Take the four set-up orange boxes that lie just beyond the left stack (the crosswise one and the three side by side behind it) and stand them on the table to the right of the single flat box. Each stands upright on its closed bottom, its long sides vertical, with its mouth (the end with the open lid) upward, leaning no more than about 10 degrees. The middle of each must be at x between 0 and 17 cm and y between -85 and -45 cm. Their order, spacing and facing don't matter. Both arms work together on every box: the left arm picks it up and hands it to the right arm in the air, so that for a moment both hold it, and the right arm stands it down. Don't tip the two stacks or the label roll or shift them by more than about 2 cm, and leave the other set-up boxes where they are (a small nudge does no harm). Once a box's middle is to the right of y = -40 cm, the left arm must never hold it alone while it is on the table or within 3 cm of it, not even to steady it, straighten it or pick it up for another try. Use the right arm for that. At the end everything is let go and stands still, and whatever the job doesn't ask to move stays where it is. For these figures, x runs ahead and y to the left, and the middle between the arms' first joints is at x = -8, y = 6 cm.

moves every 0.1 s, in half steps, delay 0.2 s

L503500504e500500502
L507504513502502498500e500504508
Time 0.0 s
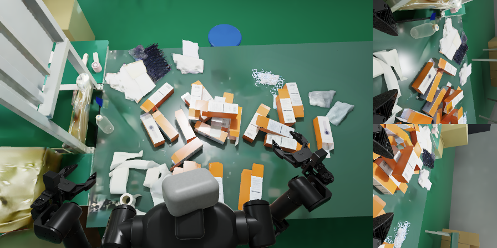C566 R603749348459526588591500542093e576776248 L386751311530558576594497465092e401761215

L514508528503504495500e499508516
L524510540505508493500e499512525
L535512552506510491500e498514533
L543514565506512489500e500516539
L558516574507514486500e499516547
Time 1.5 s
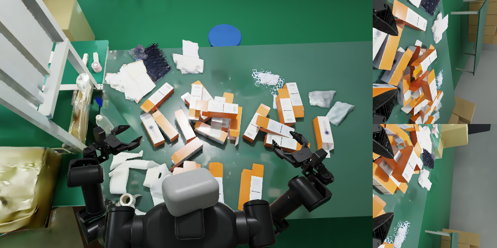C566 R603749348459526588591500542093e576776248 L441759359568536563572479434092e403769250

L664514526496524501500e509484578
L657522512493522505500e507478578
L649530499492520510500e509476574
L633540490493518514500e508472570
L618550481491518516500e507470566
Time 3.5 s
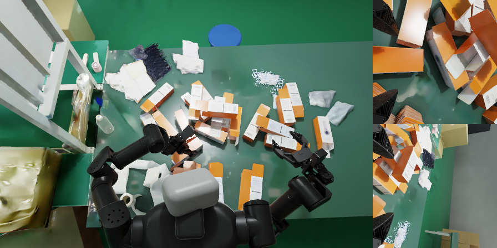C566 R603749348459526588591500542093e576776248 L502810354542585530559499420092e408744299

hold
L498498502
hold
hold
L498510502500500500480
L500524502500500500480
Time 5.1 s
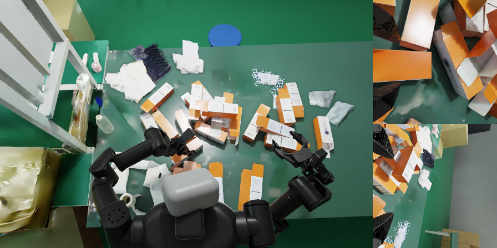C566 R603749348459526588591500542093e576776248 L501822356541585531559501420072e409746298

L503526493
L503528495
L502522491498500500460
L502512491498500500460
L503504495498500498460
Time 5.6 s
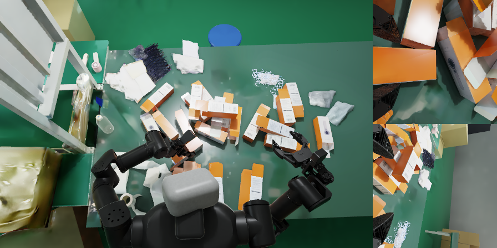C566 R603749348459526588591500542093e576776248 L501827356541586531559501420068e409747297

L503504495500500498460
L503504495500500500460
L501506494498500500460
L501492496
L499480496
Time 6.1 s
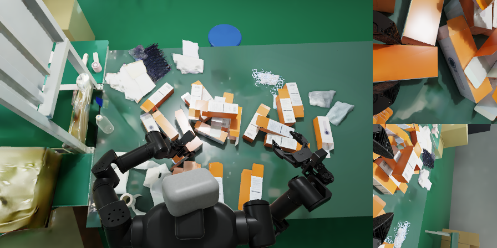C566 R603749348459526588591500542093e576776248 L502828356542585531560501420060e409748297

L502468502
L500462510
L500462512
L498464511
L500462510
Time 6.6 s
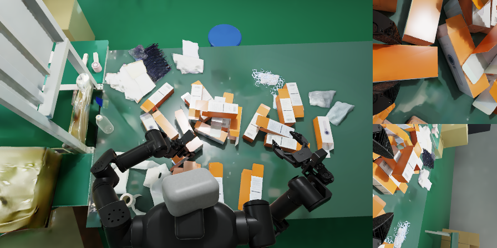C566 R603749348459526588591500542093e576776248 L502823353541586529559499419060e409747298

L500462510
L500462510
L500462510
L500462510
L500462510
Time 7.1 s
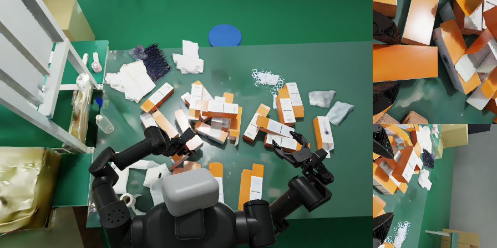C566 R603749348459526588591500542093e576776248 L502815353541586529559499419060e408744299

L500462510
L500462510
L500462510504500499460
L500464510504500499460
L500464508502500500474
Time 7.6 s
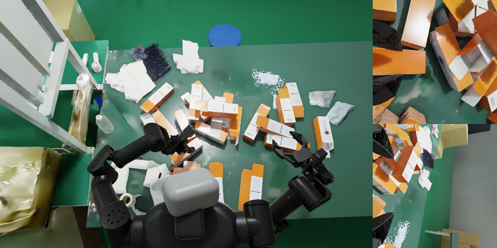C566 R603749348459526588591500542093e576776248 L502808354542586529559499419025e408742300

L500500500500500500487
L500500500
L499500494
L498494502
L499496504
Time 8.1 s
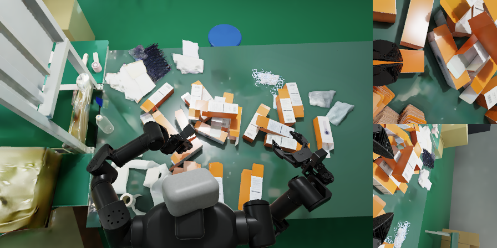C566 R603749348459526588591500542093e576776248 L502805353542586529559499419000e408742301

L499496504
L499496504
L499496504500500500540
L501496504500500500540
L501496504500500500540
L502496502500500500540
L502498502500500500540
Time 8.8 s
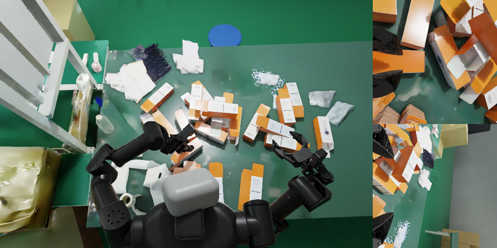C566 R603749348459526588591500542093e576776248 L501805353541586529559499419038e408741301

L502500502500500500540
L500500500500500500529
L500500500500500500516
L500500500500500500506
hold
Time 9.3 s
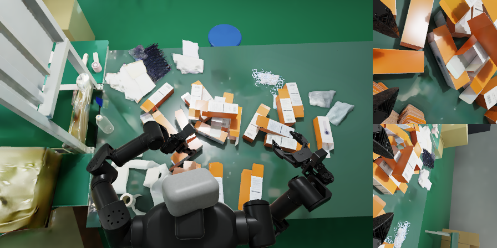C566 R603749348459526588591500542093e576776248 L501805353541586529559499419092e408741301

hold
hold
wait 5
L500512502500500500479
L500524502502500500479
L500532498500500500483
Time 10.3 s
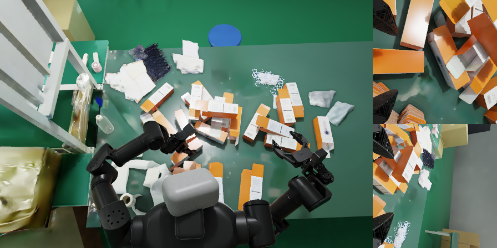C566 R603749348459526588591500542093e576776248 L502805354542586529559499419090e408742301

L498530492498500500493
L498530498
L500534498
L499538496
L501530494
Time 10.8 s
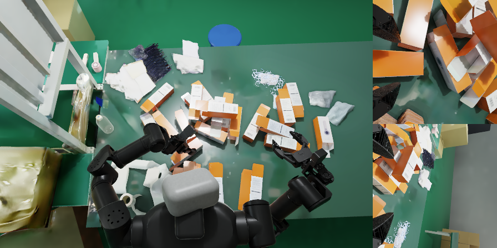C566 R603749348459526588591500542093e576776248 L502811355542586531559500419072e408743300

L501530494
L501530494
L500532492
L501528494500500500500
L501522494
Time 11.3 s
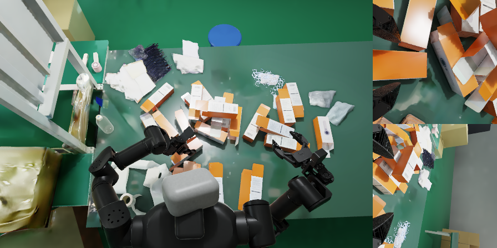C566 R603749348459526588591500542093e576776248 L502817356542586531559500419072e409745299

L500522492
L499522494
L498522492
L500520492
L501518494
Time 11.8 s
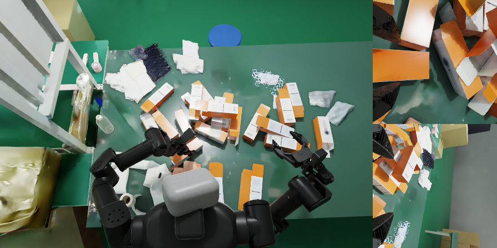C566 R603749348459526588591500542093e576776248 L502821356542585531559501419072e409746298

L501518494
L501516494
L500516492
L501514494
L501514494
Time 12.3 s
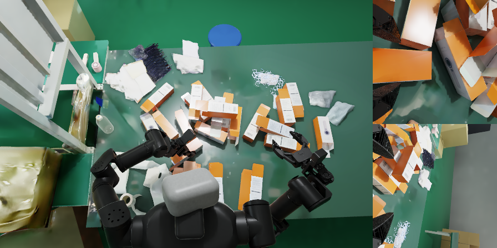C566 R603749348459526588591500542093e576776248 L502824356542585531559501419072e409747298

L501512494
L500512492
L503510493
L501512494
L501512494
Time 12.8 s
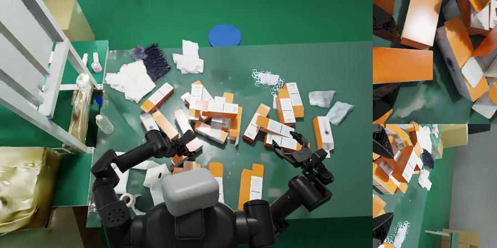C566 R603749348459526588591500542093e576776248 L502825356542585531559500419072e409747297

L500512492
L501510494
L501510494
L501512494
L501512494
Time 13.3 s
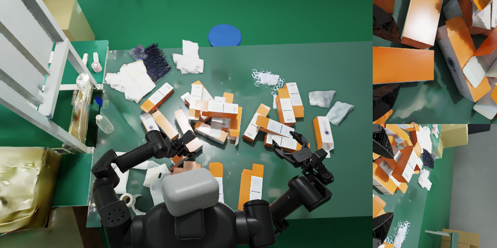C566 R603749348459526588591500542093e576776248 L502827356542585531559501419072e409748297

L501512494
L501512494
L501510494
L501508494498502500460
L503506493498502500460
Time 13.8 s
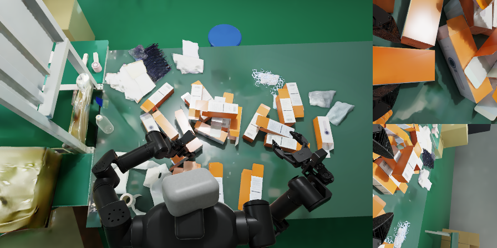C566 R603749348459526588591500542093e576776248 L502828356542585531559500419072e410748297

L501504496500500500460
L500502498500500500460
L500504498500500500460
L499504496500500500460
L499502496
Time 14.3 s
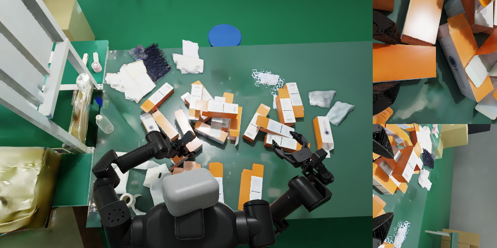C566 R603749348459526588591500542093e576776248 L502828355542585531559500419060e410748297

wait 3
L502490502
L505480505
L508470509
L510460518
L508470519
L505470515
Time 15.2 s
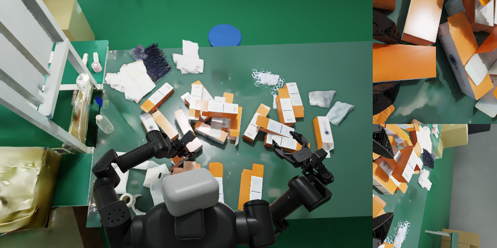C566 R603749348459526588591500542093e576776248 L502826354541586529559499419060e410747298

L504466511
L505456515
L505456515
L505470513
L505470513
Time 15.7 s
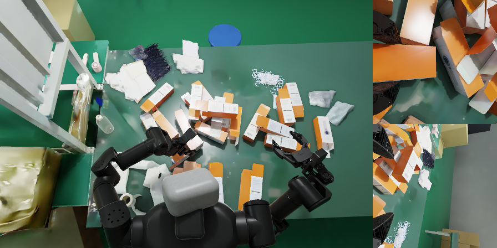C566 R603749348459526588591500542093e576776248 L503820355541586529559499419060e410746299

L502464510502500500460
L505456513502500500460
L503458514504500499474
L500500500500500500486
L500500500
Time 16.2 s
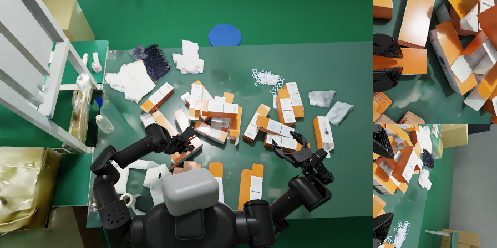C566 R603749348459526588591500542093e576776248 L503814356541586529559499419007e410744300

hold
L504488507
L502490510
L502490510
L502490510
